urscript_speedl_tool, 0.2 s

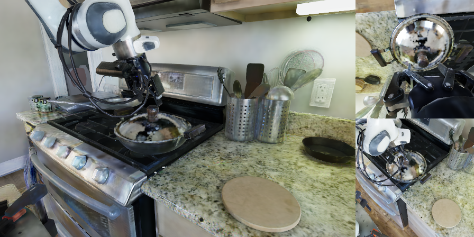R -95 165 648, 22 94 26, -76 0 65, 88. Camera 355, 0 32 95, 100 1 0

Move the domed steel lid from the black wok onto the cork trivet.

speedl(in_tool([0.002, -0.002, 0.048, 0.00, 0.00, 0.00]), a=5)
rq_move(0)
